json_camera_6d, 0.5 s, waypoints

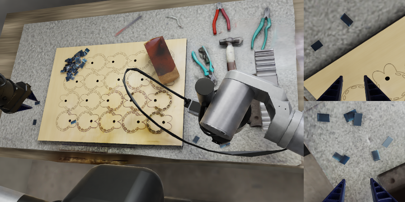R 222 76 737, 19 24 95, 44 -89 14, 36. L -460 9 967, 14 20 97, 58 -81 8, 31. Camera 870, -27 -29 -92
{"right": {"position": [0.222, 0.076, 0.737], "rotation": [-0.875, -0.396, 0.280, 0.444, -0.886, 0.135], "gripper": 0.036}, "left": {"position": [-0.460, 0.009, 0.967], "rotation": [-0.799, -0.556, 0.230, 0.585, -0.807, 0.080], "gripper": 0.031}}

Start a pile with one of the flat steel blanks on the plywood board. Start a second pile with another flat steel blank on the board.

{"right": {"position": [0.242, 0.120, 0.794], "rotation": [-0.911, 0.390, 0.137, -0.318, -0.873, 0.369], "gripper": 0.037}, "left": {"position": [-0.504, 0.002, 1.061], "rotation": [-0.988, 0.095, 0.123, -0.053, -0.950, 0.309], "gripper": 0.030}}
